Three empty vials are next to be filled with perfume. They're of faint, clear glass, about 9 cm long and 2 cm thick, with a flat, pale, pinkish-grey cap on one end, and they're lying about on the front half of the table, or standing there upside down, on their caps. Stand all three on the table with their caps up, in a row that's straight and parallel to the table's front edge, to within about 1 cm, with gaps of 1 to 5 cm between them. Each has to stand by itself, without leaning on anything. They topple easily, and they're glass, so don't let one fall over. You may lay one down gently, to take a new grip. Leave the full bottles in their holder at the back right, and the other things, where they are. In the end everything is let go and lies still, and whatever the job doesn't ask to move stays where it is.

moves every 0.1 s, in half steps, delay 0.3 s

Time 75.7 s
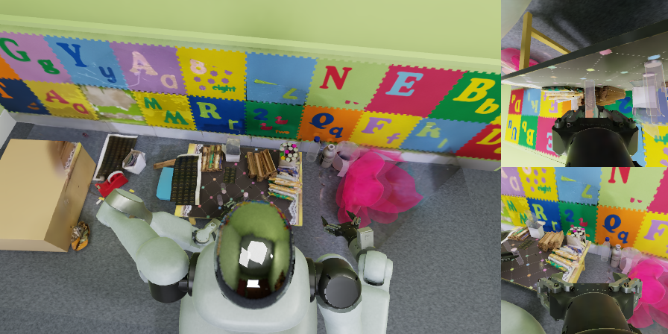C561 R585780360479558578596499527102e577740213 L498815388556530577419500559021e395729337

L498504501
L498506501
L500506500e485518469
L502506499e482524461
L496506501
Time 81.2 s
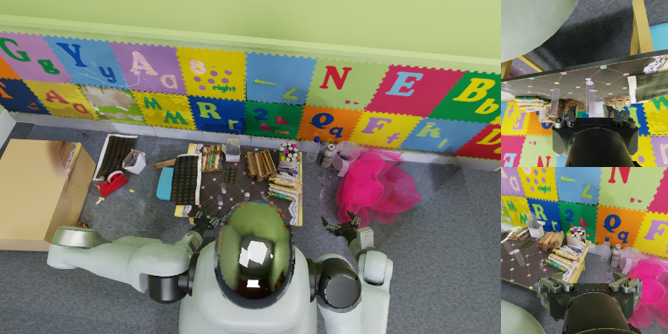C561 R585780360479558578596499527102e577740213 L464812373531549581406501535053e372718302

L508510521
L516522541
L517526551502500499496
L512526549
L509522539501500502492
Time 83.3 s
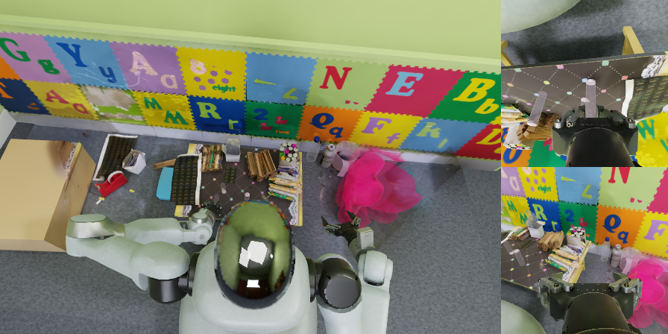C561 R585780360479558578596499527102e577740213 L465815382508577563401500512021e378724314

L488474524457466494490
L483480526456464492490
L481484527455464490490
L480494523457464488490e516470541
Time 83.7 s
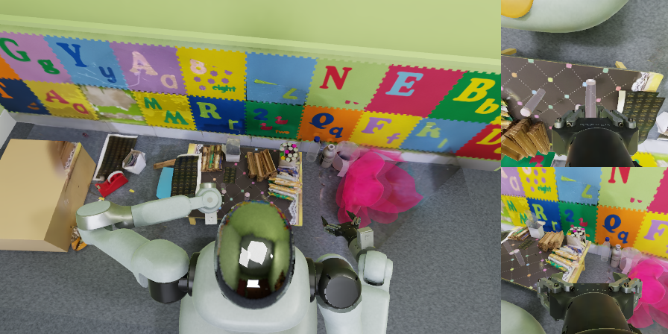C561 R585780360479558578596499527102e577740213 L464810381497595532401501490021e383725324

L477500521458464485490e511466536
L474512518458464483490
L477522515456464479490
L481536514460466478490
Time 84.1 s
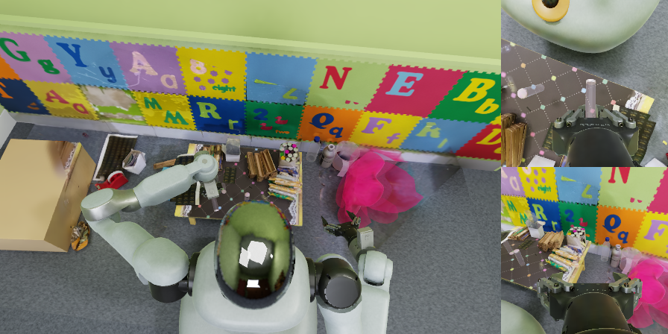C561 R585780360479558578596499527102e577740213 L462808382503600497406502465021e388723332

L483548511465468479490e519500522
L487558506473476485490e519498523
L482564509483482492490
L493558506493490496490
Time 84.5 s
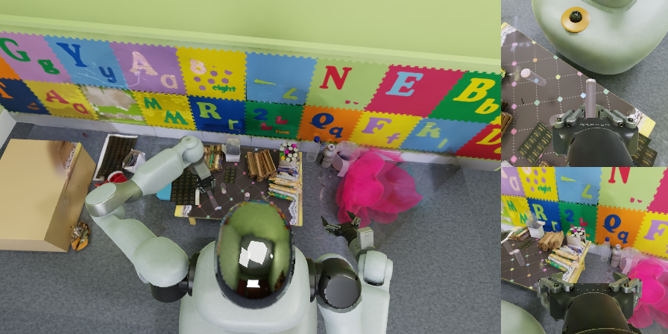C561 R585780360479558578596499527102e577740213 L460813383523593470417502444021e390723336

L494554502
L500528500e510496514
L502510499e503488512
L497498503
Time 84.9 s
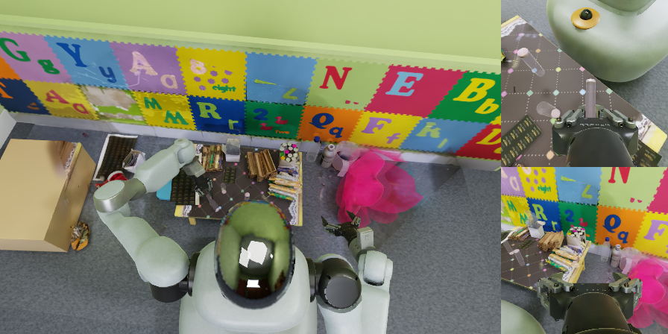C561 R585780360479558578596499527102e577740213 L458824384531588463423501436021e394724338

hold
hold
hold
hold
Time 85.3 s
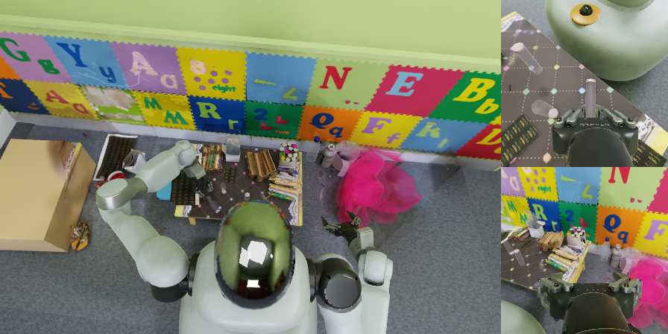C561 R585780360479558578596499527102e577740213 L458827384531587463423500436021e395724340

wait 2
L500504500
L500510500
L500510500
L501510498e506486513
L502508499e506482515
L496508501
L498506501
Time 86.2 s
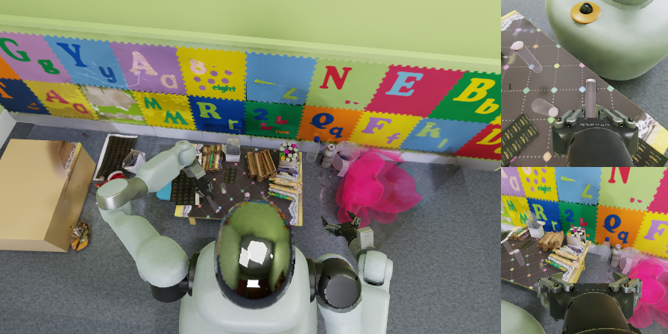C561 R585780360479558578596499527102e577740213 L458828384532588464424501436021e395724340

L502506499
L502508499
L500510500e508488512
L499510498e506486515
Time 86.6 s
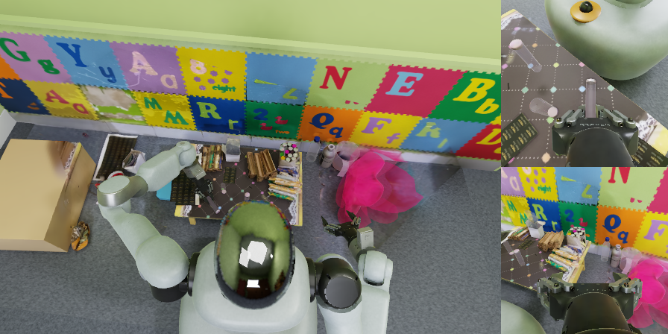C561 R585780360479558578596499527102e577740213 L458829384532588463423501436021e395721342

L500500500500500500490
hold
hold
hold
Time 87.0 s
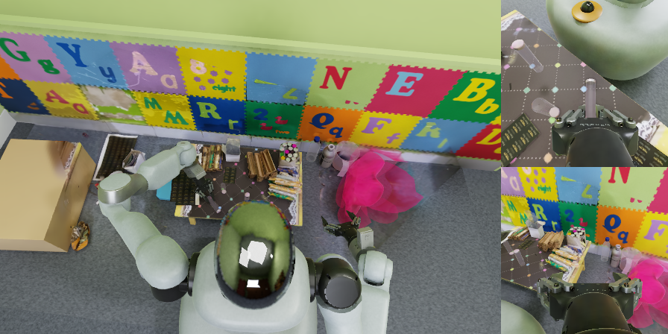C561 R585780360479558578596499527102e577740213 L458829384532587464423502436021e396720343

hold
L500502500500500500526
L500502500500500500526
L500500500500500500521
L500500500500500500506
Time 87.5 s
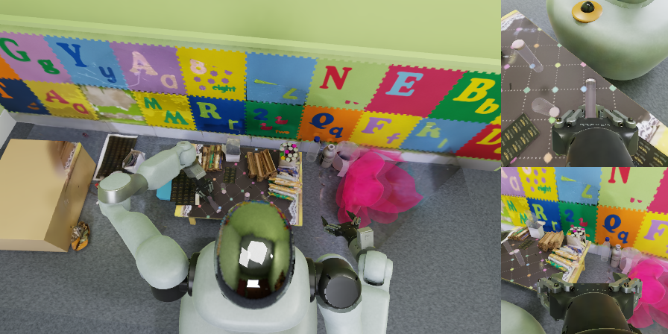C561 R585780360479558578596499527102e577740213 L458829384533587464424502436023e396719343

hold
hold
hold
L500488500503500503500
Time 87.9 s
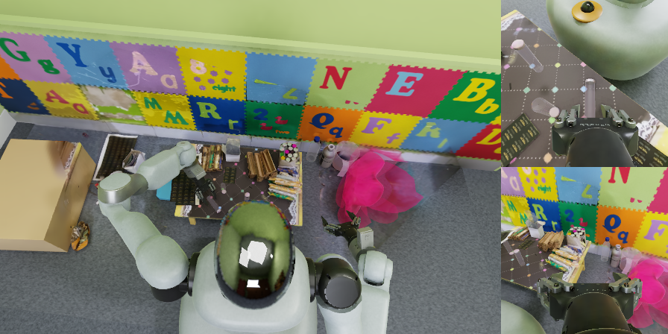C561 R585780360479558578596499527102e577740213 L458829384533587464424502435045e395719343

L502474499506500507500
L509470495519502513500
L512476490527502521500
L524482476533504528500
L529488473539504532500
L532494468539504532505
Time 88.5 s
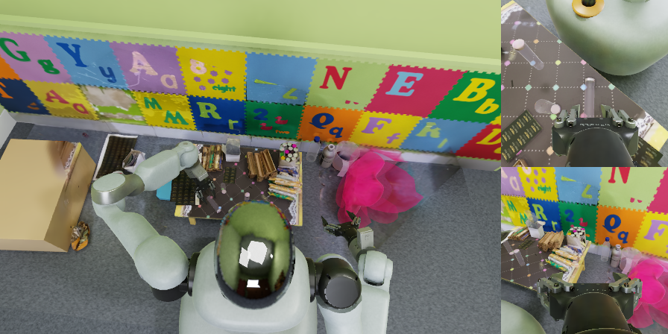C561 R585780360479558578596499527102e577740213 L457826385525593473424501434045e392716341

L526500469536504531505
L522508477531506526506
L517512480525504522500
L508510485512502511500
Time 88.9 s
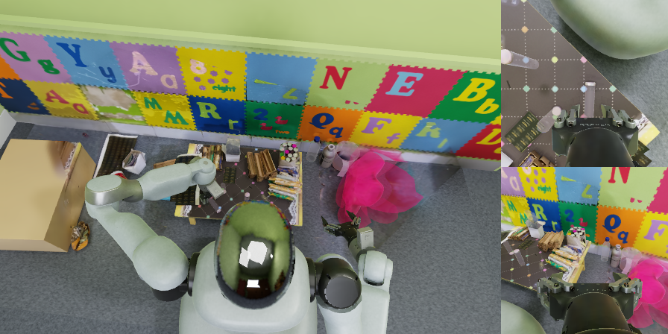C561 R585780360479558578596499527102e577740213 L460825382500600500425500434047e390713340

L508506485
hold
hold
L501506498500508500500
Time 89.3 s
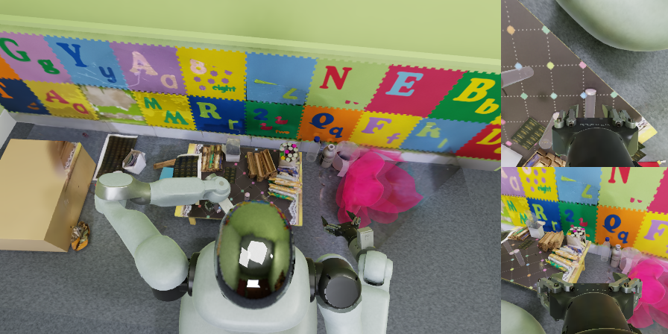C561 R585780360479558578596499527102e577740213 L463827380488598515424500436051e395715344

L501512498500514500500
L501514498500510500493
L499516498498504501493
L498510499498500501460
L498504501500500500463
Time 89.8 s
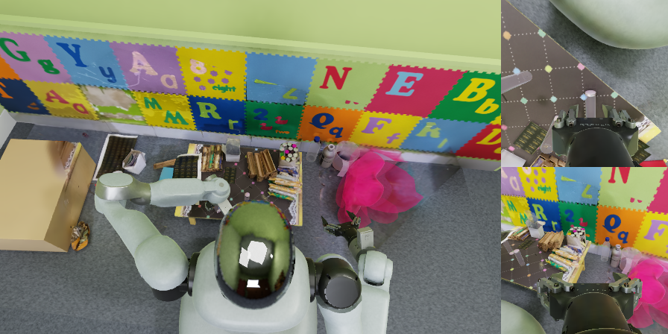C561 R585780360479558578596499527102e577740213 L463828379489598516420501440051e395715344

L500502500500500500473
L500502500500500500489
L499502498500500500489
L499502498500500500489
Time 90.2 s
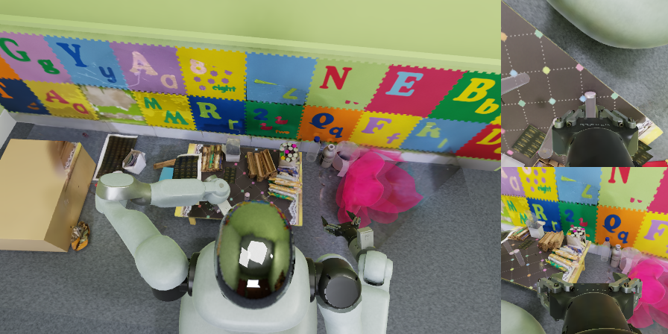C561 R585780360479558578596499527102e577740213 L463829379489598515419500441021e395715344

L499484498497496497490
L499466498494490495490
L506452505486480487490
L513450509480470481490
L510454520478460475490
L513458521478456469490
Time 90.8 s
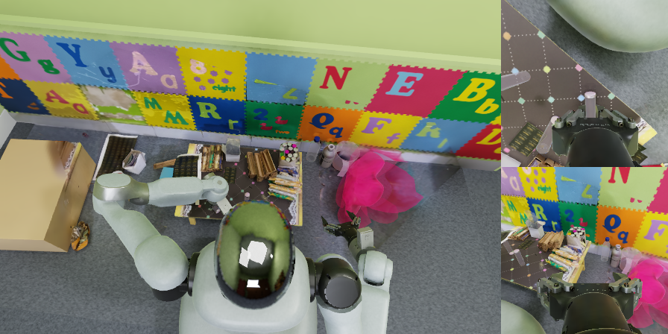C561 R585780360479558578596499527102e577740213 L463826377491599509423499437021e393714342

L514466521479454464490
L518474518479454464490
L520480517483456463490
L520484519485456463490
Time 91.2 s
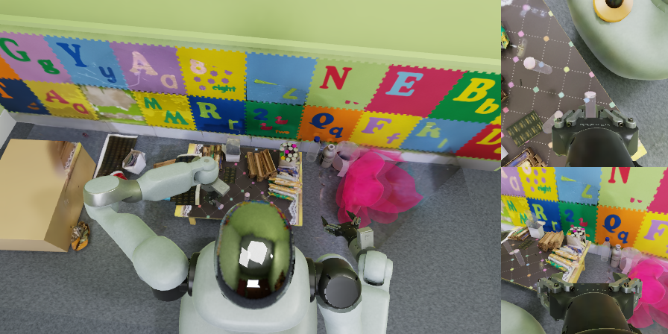C561 R585780360479558578596499527102e577740213 L467817378511599492443500418021e388713338

L522486517488454460490
L524488518490454459490
L522494512494456460490
L523496514496456459490e475528430
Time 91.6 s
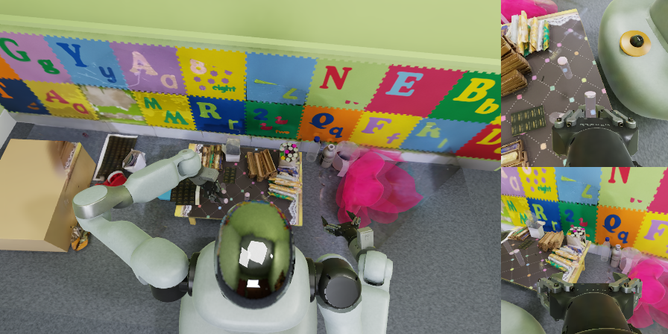C561 R585780360479558578596499527102e577740213 L473813381542590488471500404021e383716329

L523496508500456458490e476528426
L528496509502456458490
L526500503507456458490
L526502503509456460490
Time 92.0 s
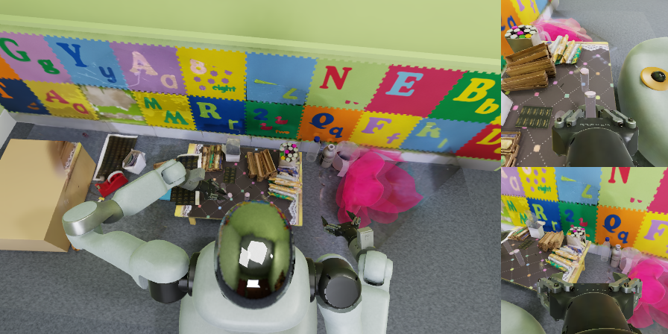C561 R585780360479558578596499527102e577740213 L478811385568573503504501400021e378720316

L522506498512458461490
L523506500515458460490
L520512496515462464490
L517518493514466469490
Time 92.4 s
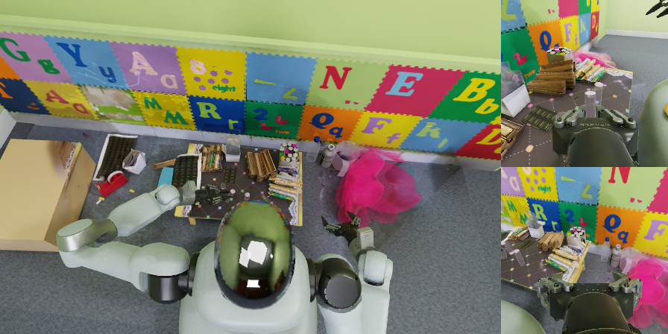C561 R585780360479558578596499527102e577740213 L483810388581548533536502407021e375725305

L507524496511474480490e524558470
L505532494507484488490e526552474
L499516504505492494490
L497508505
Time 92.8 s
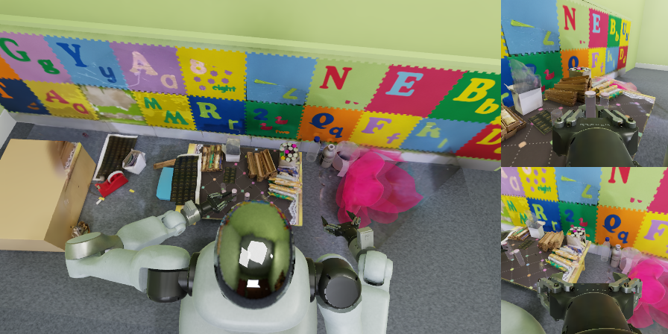C561 R585780360479558578596499527102e577740213 L487811388578523558559501420021e378733299

L498498507
L499496504
L499496504
L499496504
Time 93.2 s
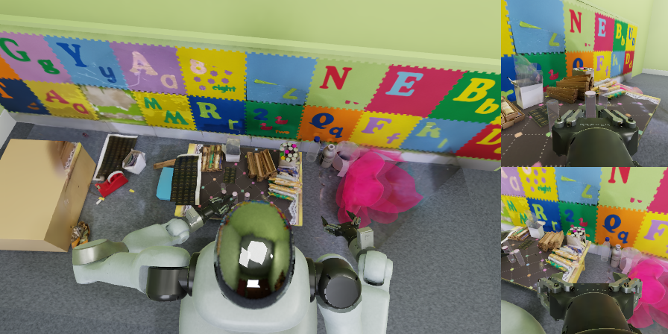C561 R585780360479558578596499527102e577740213 L487815388576519562563500423021e381739296

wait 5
L500504500
L500508500
L500510500
L501510498
L501510498
L501510498e507512488
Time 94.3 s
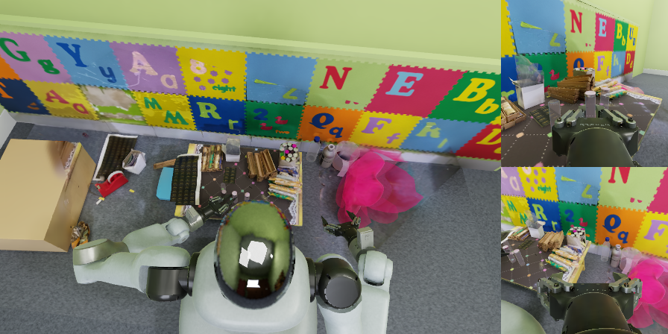C561 R585780360479558578596499527102e577740213 L487815389576519563564500423021e381739296

L501510496e506512486
L499512496
L497514497
L500500500500500500490
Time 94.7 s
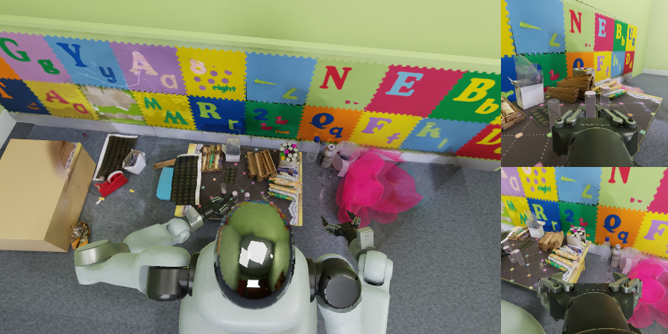C561 R585780360479558578596499527102e577740213 L487815389576518562563501423021e382741295

hold
hold
hold
hold
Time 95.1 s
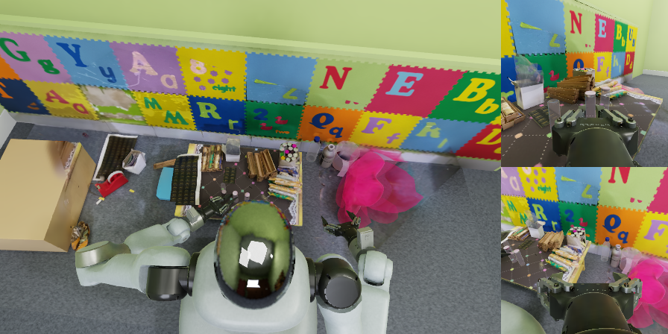C561 R585780360479558578596499527102e577740213 L487815389576518563563501423021e382742295

L500502500500500500534
L500502500500500500534
L500502500500500500528
L500502500500500500510
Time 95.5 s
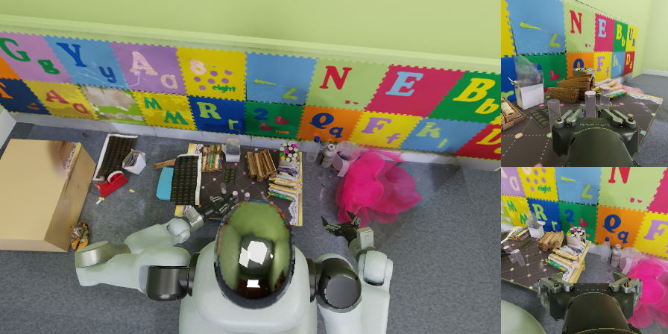C561 R585780360479558578596499527102e577740213 L487815389576518563563501423023e382742295

hold
hold
hold
hold
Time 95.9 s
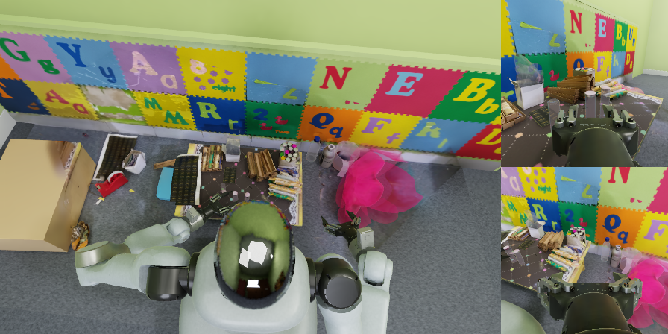C561 R585780360479558578596499527102e577740213 L487815389576518563563501423053e382741294

L488496489
L477494480
L458490471
L447486468
L435486477497500503500e473458466
L431488491495500506500e476458469
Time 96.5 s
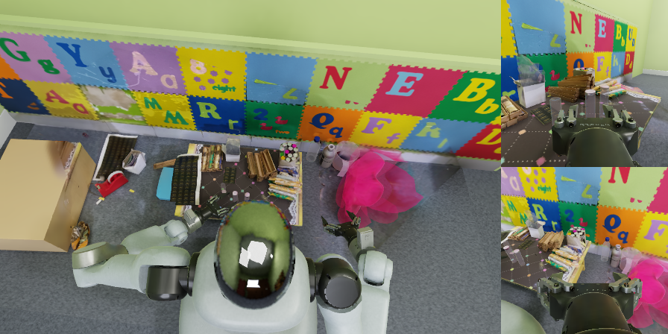C561 R585780360479558578596499527102e577740213 L484815387576518563564501423053e380739293

L438486504497498505500
L450490513497498505500
L461492518495500504500
L465492523
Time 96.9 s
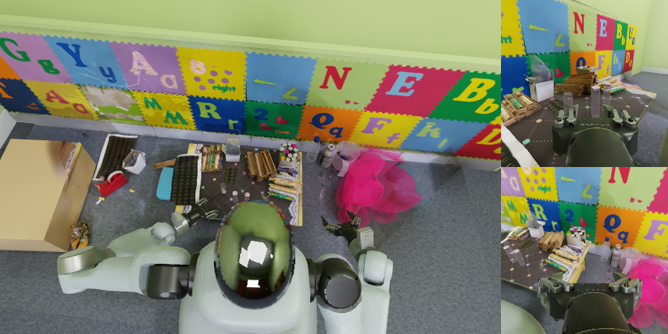C561 R585780360479558578596499527102e577740213 L471813383575521562564501423053e376732288

L467494522499500504500e497494490
L477498513e499500488
L488500516499498502500
L498504515497500503500
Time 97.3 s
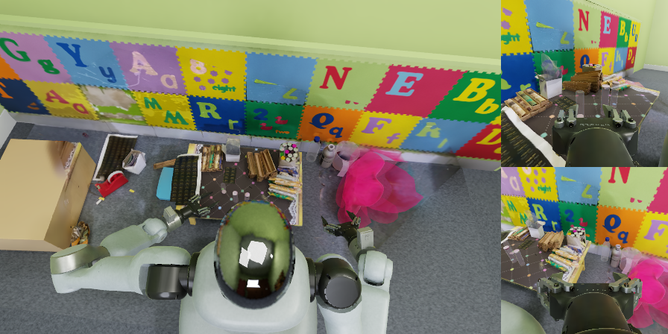C561 R585780360479558578596499527102e577740213 L464812386575524562564500423053e374727288

L501500516
L499498519499498502500
L501502516
L505498515
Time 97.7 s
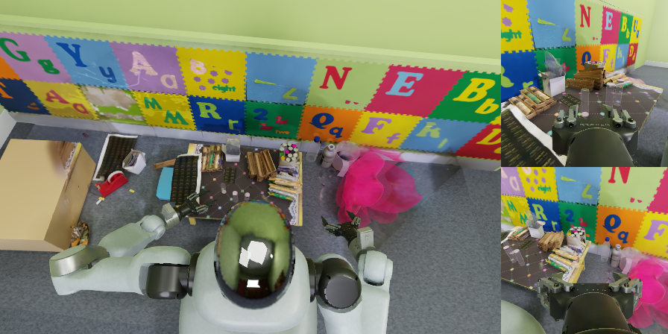C561 R585780360479558578596499527102e577740213 L462812388574527561564500423053e374728287

L504498513498500501500
L499500511
L500496508
L499498504
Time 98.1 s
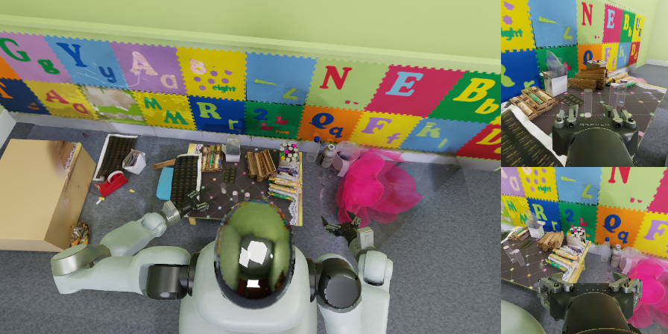C561 R585780360479558578596499527102e577740213 L462813391574529561564500423053e374729288

L499498502
L499498502
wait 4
L519506513
L535514527
L543514533502500499496
L539516532
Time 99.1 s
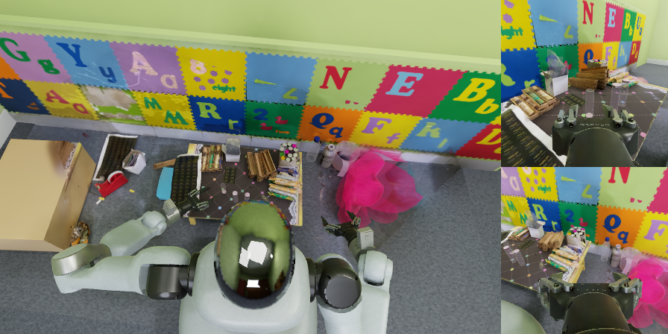C561 R585780360479558578596499527102e577740213 L463813392573529561564500423053e375730289

L530516524500500500492
L522512519500500500493
L509508508501500502460
L502504501500500500463
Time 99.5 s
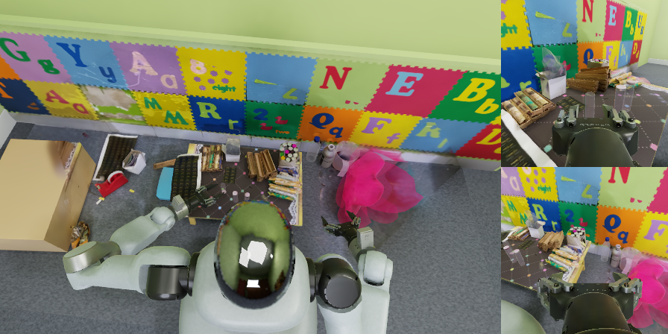C561 R585780360479558578596499527102e577740213 L471816398573529561564500423050e379736292

L501504498498500501474
L501504498500500500489
L501502498500500500489
L501504498500500500489
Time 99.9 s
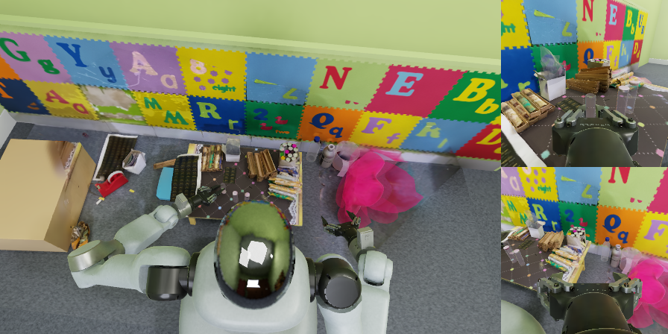C561 R585780360479558578596499527102e577740213 L472816400573529562564500423021e380739293

L501494498495508506490
L501482498491514511490
L498478499487524520490
L500474500485532525490
